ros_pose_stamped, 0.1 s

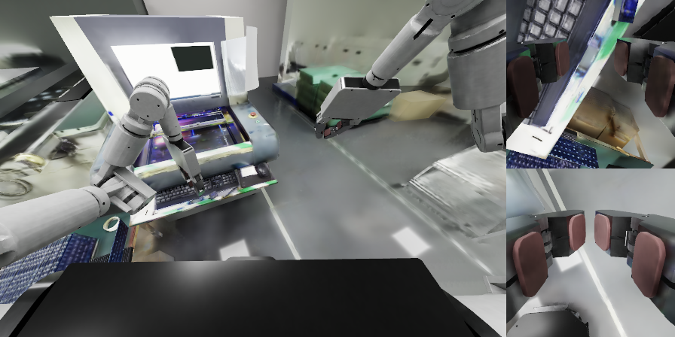R 592 -323 553, 47 -5 -88, -12 -99 -1, 23. L 460 269 330, -4 3 -100, -69 -72 0, 62. Base. Camera 59 -2 919, 67 -2 -74, -1 -100 1
right_pose: {position: {x: 0.5924, y: -0.3227, z: 0.5527}, orientation: {x: 0.968, y: -0.059, z: 0.242, w: 0.009}}
right_gripper: {position: 0.0225}
left_pose: {position: {x: 0.4598, y: 0.2686, z: 0.3297}, orientation: {x: -0.927, y: 0.373, z: 0.025, w: 0.008}}
left_gripper: {position: 0.0615}
base: {forward: 0.0000, left: 0.0000, turn_left: 0.000}

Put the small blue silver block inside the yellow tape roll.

right_pose: {position: {x: 0.5924, y: -0.3228, z: 0.5527}, orientation: {x: 0.969, y: -0.058, z: 0.241, w: 0.010}}
right_gripper: {position: 0.0226}
left_pose: {position: {x: 0.4599, y: 0.2684, z: 0.3297}, orientation: {x: -0.927, y: 0.373, z: 0.024, w: 0.008}}
left_gripper: {position: 0.0611}
base: {forward: -0.0050, left: -0.0044, turn_left: -0.020}
